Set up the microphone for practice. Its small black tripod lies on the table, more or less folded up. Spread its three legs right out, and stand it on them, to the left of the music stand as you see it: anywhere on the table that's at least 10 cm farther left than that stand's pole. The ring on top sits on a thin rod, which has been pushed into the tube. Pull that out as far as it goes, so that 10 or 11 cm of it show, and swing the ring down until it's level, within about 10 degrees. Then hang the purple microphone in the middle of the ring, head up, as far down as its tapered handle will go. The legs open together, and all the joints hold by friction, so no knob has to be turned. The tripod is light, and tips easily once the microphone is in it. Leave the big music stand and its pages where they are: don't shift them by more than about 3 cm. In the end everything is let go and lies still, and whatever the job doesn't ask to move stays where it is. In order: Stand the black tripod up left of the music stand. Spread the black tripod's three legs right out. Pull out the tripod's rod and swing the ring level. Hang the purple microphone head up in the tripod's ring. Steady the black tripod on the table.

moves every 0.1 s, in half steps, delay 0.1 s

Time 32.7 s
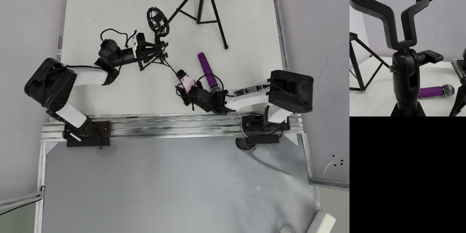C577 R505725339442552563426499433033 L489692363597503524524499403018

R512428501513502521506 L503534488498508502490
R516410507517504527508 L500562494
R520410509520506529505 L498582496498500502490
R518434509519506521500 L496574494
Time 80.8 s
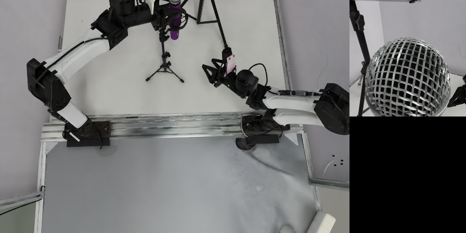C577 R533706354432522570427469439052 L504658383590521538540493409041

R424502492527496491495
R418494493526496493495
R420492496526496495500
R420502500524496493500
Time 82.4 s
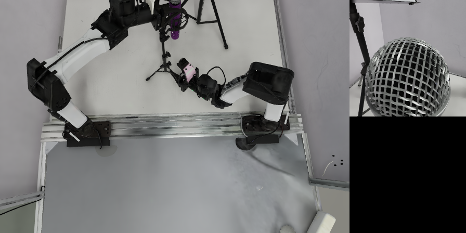C577 R499717355428519566432497427042 L504657383590521538540493409041

R487508515502498496500
R487506517
R485508517
R489512513
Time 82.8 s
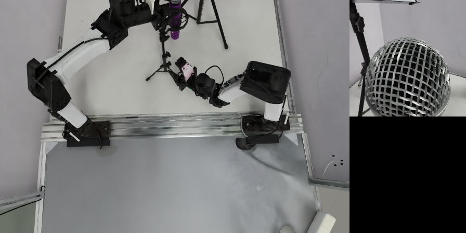C577 R497717356427518566432497426042 L504657383590521538540493409041

R496514508502498494500
R500512506
R500510506
R502510506
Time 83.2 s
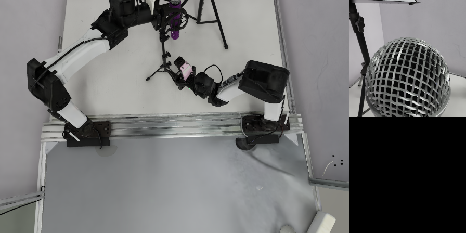C577 R496717357427518566433498426042 L504657383590521538540493409041

R502510508
R500510506
R500506504
hold
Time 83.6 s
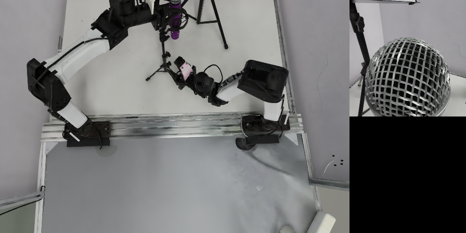C577 R496719357427519566433499426042 L504657383590521538540493409041

hold
hold
R494498506 L500502500500500500490
R489500509
R479504519
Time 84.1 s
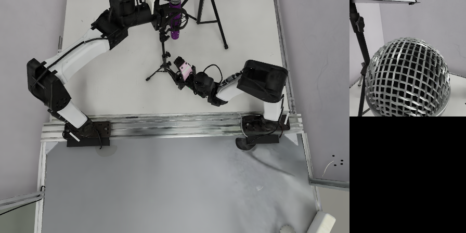C577 R495718358427519566433500426042 L504657383590521538540493409041

R475514525
R470518528
R468520528
R475518523
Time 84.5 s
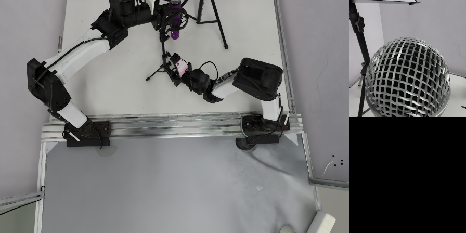C577 R491719362427517566433499426042 L504657383590521538540493409041

R479516517
R491516510
R498514504
R500512500
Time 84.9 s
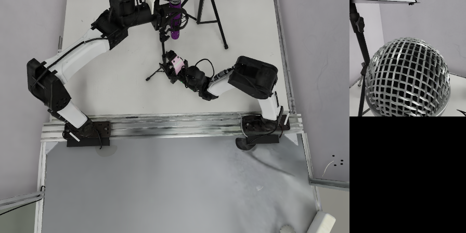C577 R488719365427517566433499426042 L504657383590520538540493409041

R502510500
R502508500498500498460
R502508500498500498460
R502506500498502498476
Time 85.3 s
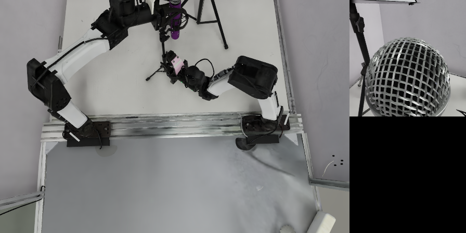C577 R488720365427518566433499426020 L504657383590520538540493409041

R502506500498502498485
R500506500498502498485
R500506498498500498485
R500506498 L498498500502500500490
R500506498 L498496498504500498490
R500506498 L496492496508500496490
R500504498 L496486494512500495490
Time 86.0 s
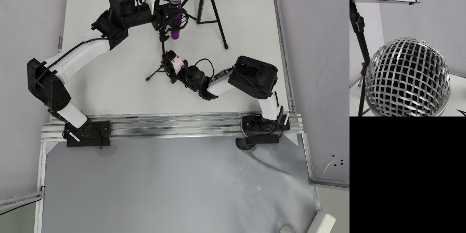C577 R488720365427518566433499426016 L504658383590520538540493409041

R500504498 L494480492515500491490
R500504498 L493476490519502491490
R500504498 L493472488521502491490
R500506498 L491468485521502491490
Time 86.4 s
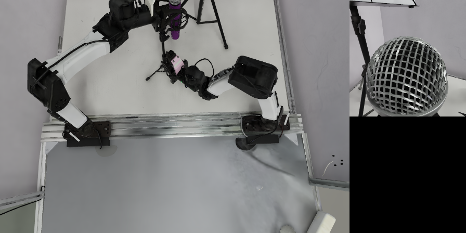C577 R488720365427518566432500426016 L504658382591516539540495409041

R500504498 L491466485523502491490
R500504498 L489462483525502489490
R502504498 L491462483523502491490
R502504498 L491464483522502493490
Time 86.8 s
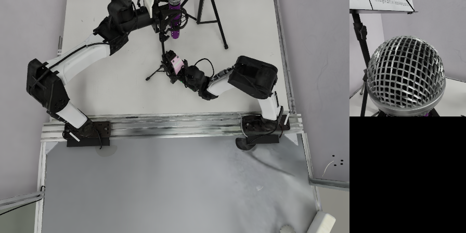C577 R487720365427518566433500426016 L504657382591510540540498408041

R502504498 L493466486518502495490
R502504498 L493468486516500497490
R502504498 L493470488516500499490
R502504498 L493470488514500499490
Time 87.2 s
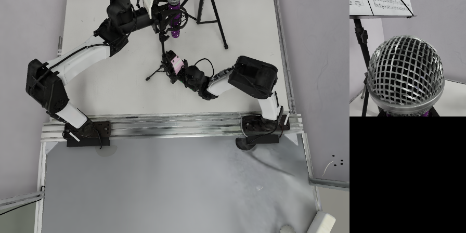C577 R487720365427518566433500426016 L503656382591507540540500408041

R502504498 L495472488514502499490
R502504500 L495476490512502499490
R504504500 L496480494510502499490
R504502500 L496482496508502498490
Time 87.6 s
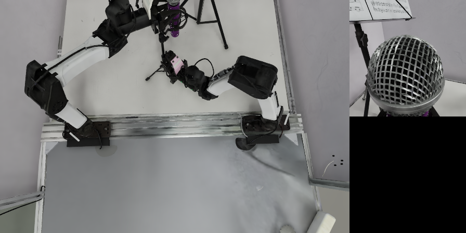C577 R487720365427518566433500425016 L503655381591506540540502408041

R504502500 L498484496506502498490
R504502502 L498486498
R504504502 L498486500
R504504502 L498488500
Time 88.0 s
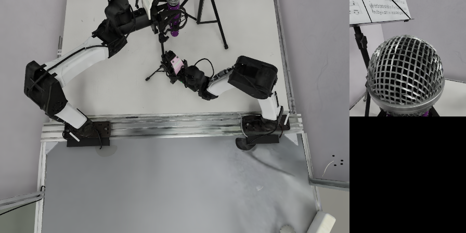C577 R487720365427518565433500425016 L503654380592506540540504408041

R504504500 L498488500
R504502500 L498488500
R504502500 L500488500
R504504500 L500490500
R504504500 L500490498
R504502502 L500490498
R504502502 L500490498
R504502502 L500490500
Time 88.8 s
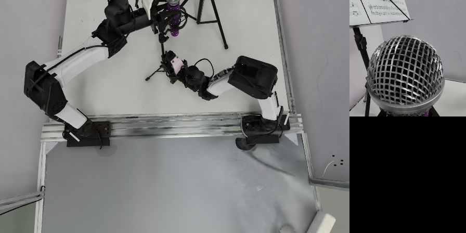C577 R487720365427518566433500425016 L503654380592505539539505408041

R504502502 L500492500
R504502500 L500492500
R504504500 L500492498
R504502502 L500492500
R502504502 L500492500
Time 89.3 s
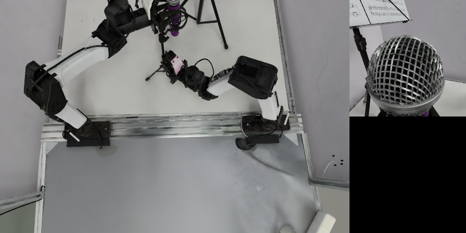C577 R487720365427518566433499426016 L503654380592505539539505408041

L500494500
R502502502 L500494500
L500494500
L500494500
L500496500
hold
L498496502
hold
L500498500500498498529
L500498500500498498529
L500504502498498500522
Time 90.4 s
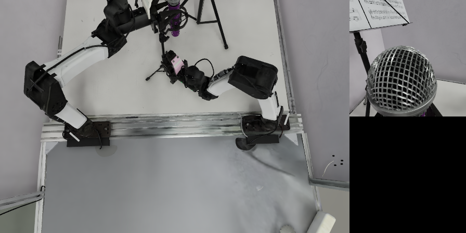C577 R488720365427519566432498426016 L503649379592501539539507408056

L503546512487498509500
R498500496 L511590521477498517500
R498502498 L515602523473498521500
R498502498 L515598521473498519500
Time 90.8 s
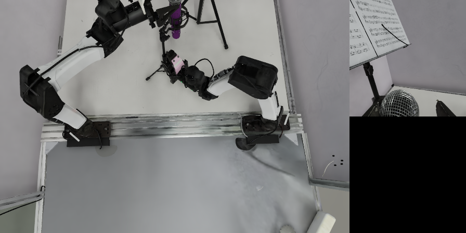C577 R488720365428519567432497427016 L501640377592492538539512409068

R498500498 L511590519475498517500
R498500498 L505570512481498513500
R498500498 L496542504487500509500
L490508495
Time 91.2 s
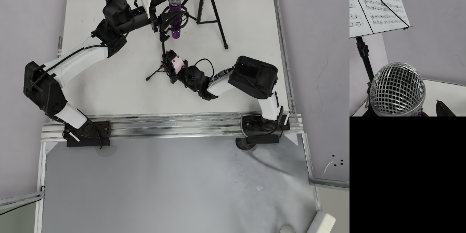C577 R488720365428519567432498427016 L503652380592503539539506408068

L477486487
L463476480
L446464471504500494500
L428442462508500492500
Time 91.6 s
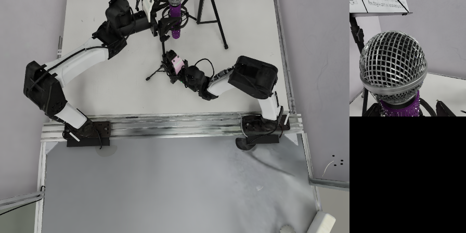C577 R488720365428519566432498427016 L502658379592509539539503408068

L416426453513500491500
L411428447513502491500
R496500498 L411438443510502493500
R494500498 L413448443508502494500
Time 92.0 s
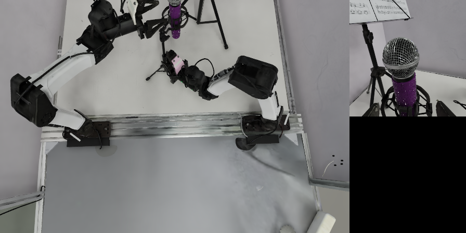C577 R488720365427519566432498426016 L490653374591507540540504408068

R494500498 L433458452506502494500
R490500497 L442462457506504494500
R486500497 L450468461504504496500
R484500497 L454474465
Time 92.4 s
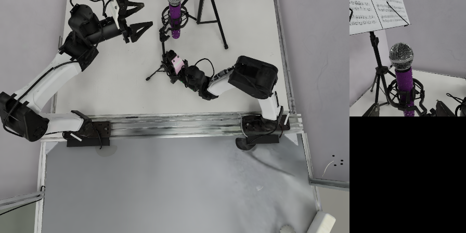C577 R488720365427519566432498426016 L480649368591505540540505409068

R484500497 L465474472504502496500
R478500497 L469472472506502496500
R472500496 L473476476504502496500
R472500498 L475478481
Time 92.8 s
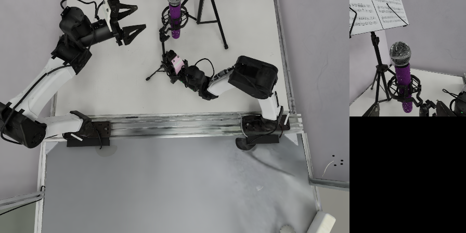C577 R488720365427519566432498426016 L475648365592505540540504408068

R470500500 L481476483506502496500
R468500500 L489476485506502496500
R468500498 L491478489506502496500
R468500496 L490478491506500496500
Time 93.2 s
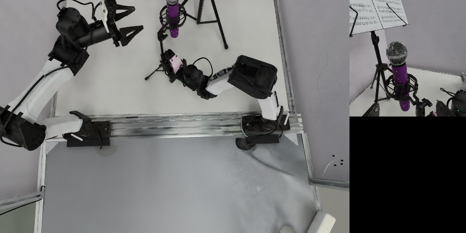C577 R486720366428519566432499426016 L473648364592506539539504408068

R468502494 L490478491506500496500
R468502492 L492478492506500496500
R470500492 L494482494504500496500
R474502491 L498488496
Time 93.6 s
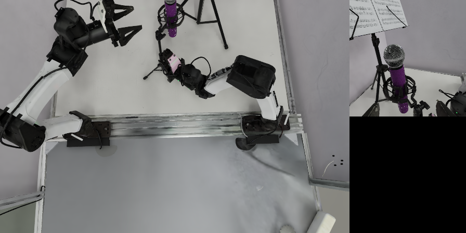C577 R484720366428519566432500426016 L473646363592504539539505408068

R476502491 L500494500
R478502491500500504506 L500496502
R478502491 L500496502
R478502491500500504509 L500496502
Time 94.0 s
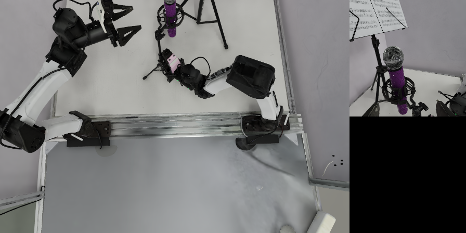C577 R484720366428519567432500427016 L472645363592504539539504408068

R480502491 L500496502
R486502491498498504514
R492502494
R494494496498498506496
